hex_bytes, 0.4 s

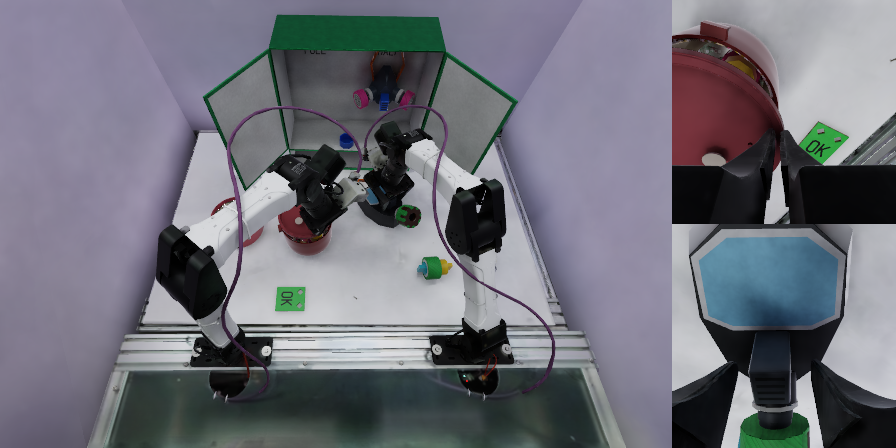R 160 781 523, -11 98 15, 82 1 57, 59. L -42 694 377, 27 95 14, 51 -1 -86, 7. Camera 850, 0 87 49, 100 0 0

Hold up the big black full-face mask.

7FE80C7F87FF80480CC3D8168087FF7FA813815FFF
